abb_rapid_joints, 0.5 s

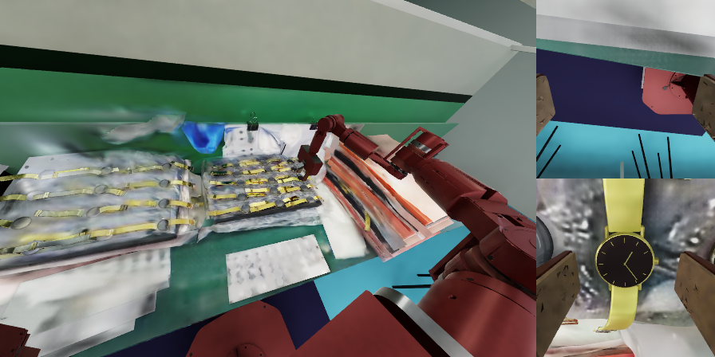R joints 0 45 26 -58 73 95 -71, 604 -521 155, 1 0 -100, 99 -16 1, 52. L joints 36 71 -64 -111 -55 138 -52, 364 415 114, -19 -2 -98, 1 -100 2, 74. Base. Head -28 50. Camera 220 -36 683, 57 -41 -72, -44 -88 15
T_ROB_R: MoveAbsJ [0.4,44.7,25.9,-58.3,72.8,94.8,-71.0], vmax, fine, tool0;
T_ROB_R: g_MoveTo 52.0;
T_ROB_L: MoveAbsJ [35.5,70.8,-63.7,-110.8,-54.8,138.2,-52.2], vmax, fine, tool0;
T_ROB_L: g_MoveTo 73.9;
Set_base [0.0,0.0,0.0];
Set_head [-27.9,49.9];

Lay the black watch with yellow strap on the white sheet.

T_ROB_R: MoveAbsJ [-1.2,45.0,25.8,-57.5,72.5,92.9,-71.5], vmax, fine, tool0;
T_ROB_R: g_MoveTo 51.3;
Set_base [-0.1,0.0,0.0];
Set_head [-27.8,49.9];
